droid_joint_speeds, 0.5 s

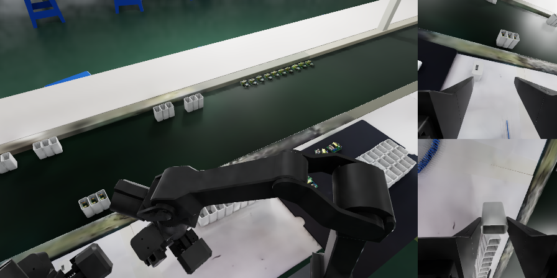R joints 46 100 66 -47 11 -57, 262 22 100, 24 -3 -97, 95 21 23, 33. L joints 20 65 23 -6 19 1, 285 245 108, 70 -8 -71, 11 -97 22, 60. Camera -14 82 689, 61 -33 -72, -48 -88 0

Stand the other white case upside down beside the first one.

[-0.09, -0.31, -0.44, 0.65, -0.25, 0.30, 0.67, -0.14, 0.10, 0.37, -0.51, -0.01, -0.38, 0.30]
